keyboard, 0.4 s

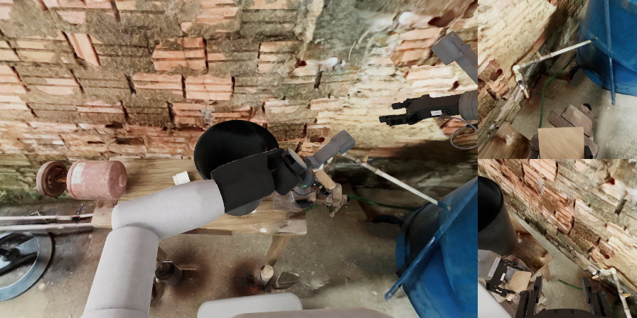R 373 452 428, -48 71 51, 73 0 68, 54. L 247 691 363, 53 79 30, 50 0 -87, 61. Camera 837, 0 84 54, 100 0 0

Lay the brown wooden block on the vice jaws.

L> d2 f11 x41
